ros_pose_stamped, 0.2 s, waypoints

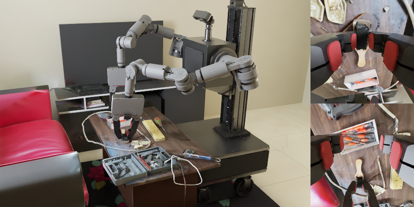R 474 -246 108, -1 -1 -100, -99 17 1, 106. L 527 -12 29, 5 -27 -96, 98 -19 10, 41. Camera 936 1683 870, -32 -88 -34, -94 34 0
right_pose: {position: {x: 0.4741, y: -0.2455, z: 0.1083}, orientation: {x: 0.643, y: -0.766, z: 0.000, w: 0.005}}
right_gripper: {position: 0.1060}
left_pose: {position: {x: 0.5273, y: -0.0119, z: 0.0294}, orientation: {x: 0.767, y: 0.626, z: -0.066, w: 0.122}}
left_gripper: {position: 0.0412}

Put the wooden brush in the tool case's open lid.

right_pose: {position: {x: 0.4740, y: -0.2456, z: 0.1082}, orientation: {x: 0.643, y: -0.766, z: 0.000, w: 0.005}}
right_gripper: {position: 0.1058}
left_pose: {position: {x: 0.5272, y: -0.0119, z: 0.0265}, orientation: {x: 0.767, y: 0.627, z: -0.066, w: 0.122}}
left_gripper: {position: 0.0183}
